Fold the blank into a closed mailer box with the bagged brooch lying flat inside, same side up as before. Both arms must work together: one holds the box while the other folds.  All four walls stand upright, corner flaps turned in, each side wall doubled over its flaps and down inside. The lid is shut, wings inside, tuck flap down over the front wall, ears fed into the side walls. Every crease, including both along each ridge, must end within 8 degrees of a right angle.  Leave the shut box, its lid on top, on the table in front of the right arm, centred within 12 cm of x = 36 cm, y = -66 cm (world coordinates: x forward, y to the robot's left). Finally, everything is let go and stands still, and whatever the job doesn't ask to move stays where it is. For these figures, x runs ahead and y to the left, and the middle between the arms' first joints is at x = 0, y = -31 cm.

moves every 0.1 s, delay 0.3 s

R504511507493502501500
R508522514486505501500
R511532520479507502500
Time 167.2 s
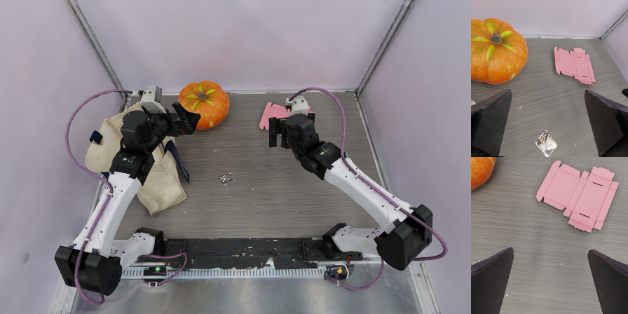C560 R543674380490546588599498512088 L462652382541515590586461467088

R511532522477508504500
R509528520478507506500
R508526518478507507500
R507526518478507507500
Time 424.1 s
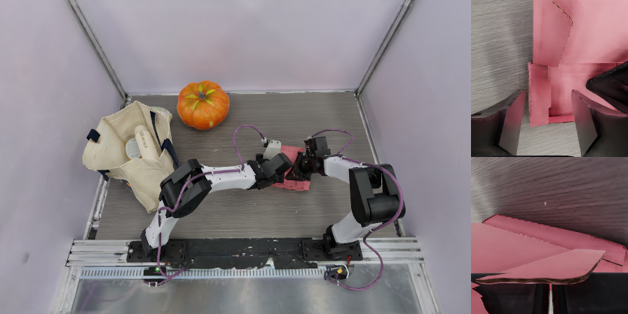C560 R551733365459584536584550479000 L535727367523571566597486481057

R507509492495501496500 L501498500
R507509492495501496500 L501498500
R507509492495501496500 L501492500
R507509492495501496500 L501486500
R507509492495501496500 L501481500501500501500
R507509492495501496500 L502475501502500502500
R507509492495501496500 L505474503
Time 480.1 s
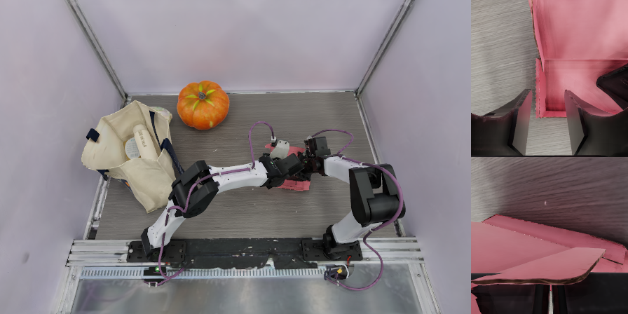C560 R551733365459584536584550479000 L534725366506574567598506484041

R507509492495501496500 L502490502
R507509492495501496500
R508509492495501496500 L498507500
R508509492495501496500 L498507500
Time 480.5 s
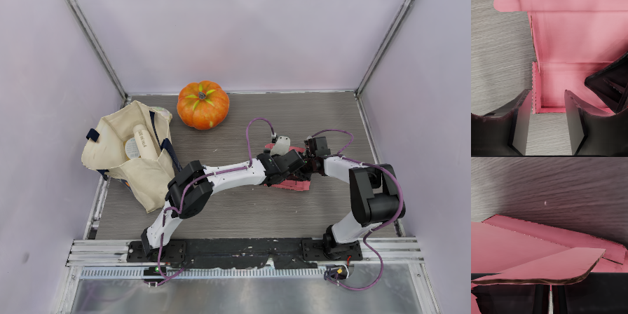C560 R551733365459584536584550479000 L536718367511572568599501483041

R507509492495501496500 L498507500
R507509492495501496500 L498507500
R507509492495501496500 L498507500
R508509492495501496500 L498507500
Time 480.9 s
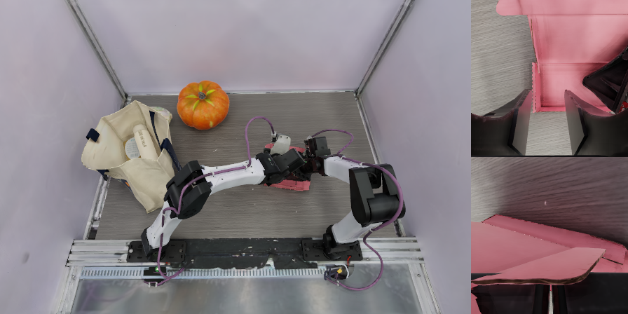C560 R551733365459584536584550479000 L536717367512572568598501482041

R507509492495501496500 L499507500
R507509492495501496500 L498506500
R507509492495501496500 L498506500
R507509492495501496500 L499506500
R507509492495501496500 L499506500
R508509492495501496500 L499506500
R507509492495501496500 L499506500
R507509492495501496500 L499505500
R507509492495501496500 L499503500
R507509492495501496500
R507509492495501496500
R508509492495501496500
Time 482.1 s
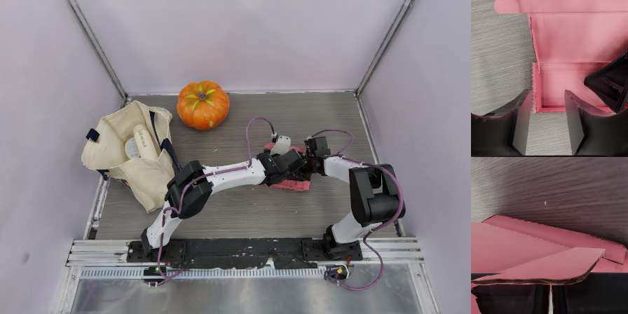C560 R551733365459584536584550479000 L535718367511573568598502482041

R507509492495501496500 L495499501
R507509492495501496500 L491498501500498499500
R507509492495501496500 L488498502
R507509492495501496500 L490493502
R507509492495501496500 L496489503502499496500
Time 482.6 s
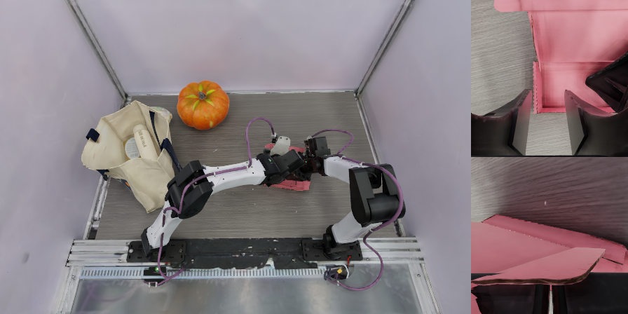C560 R551733365459584536584550479000 L535719367510573568598503482041

R507509492495501496500 L501486502503500495500
R508509492495501496500 L504488502503500494500
R508509492495501496500 L505491502503501494500
R507509492495501496500 L505495502503501494500
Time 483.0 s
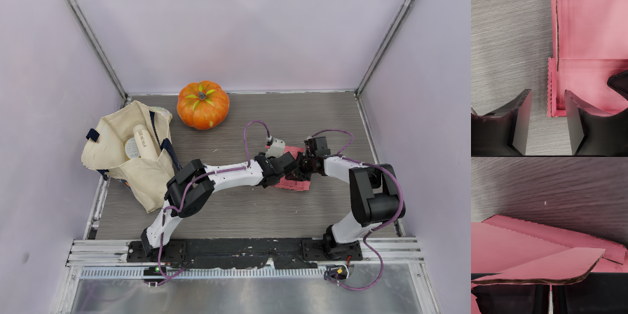C560 R551733365459584536584550479000 L530725367506575566599506484041

R507509492495501496500 L506496503503501494500
R507509492495501496500 L507493503503500494500
R508509492495501496500 L507493503503500495500
R507509492495501496500 L507495503502500495500
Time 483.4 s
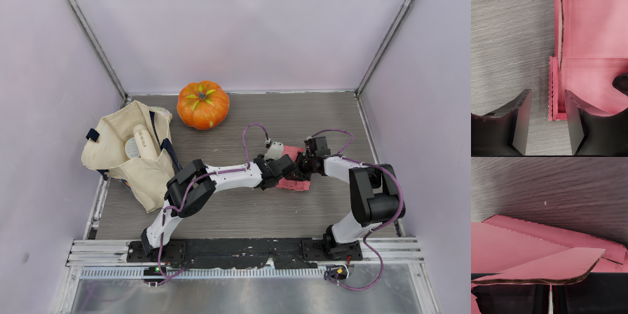C560 R551733365459584536584550479000 L529728366506574566599506484041

R507509492495501496500 L505498502502500496500
R507509492495501496500 L504498501501500497500
R507509492495501496500 L504500501
R508509492495501496500 L504501501
